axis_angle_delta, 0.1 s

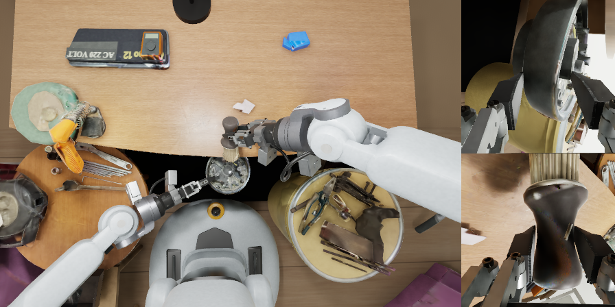R 405 -53 246, 14 61 -78, -53 71 46, 37. L 272 11 109, 37 -80 -47, 20 -43 88, 47. Camera 306 -21 871, 7 -5 -100, -1 -100 5

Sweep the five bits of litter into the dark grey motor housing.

right position: -2.0 0.3 0.3; rotation: 0.67 0.36 0.65 0.5; gripper: 0.0
left position: 0.0 0.0 0.0; gripper: 0.3
